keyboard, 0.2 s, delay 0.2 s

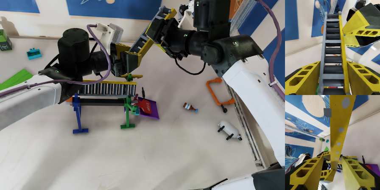R 78 364 434, -60 49 63, 69 72 9, 41. L 26 418 416, 87 10 48, 48 -36 -80, 54. Camera 699, 10 84 54, 99 -12 0

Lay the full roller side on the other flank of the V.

R> r1 x36 L> x12
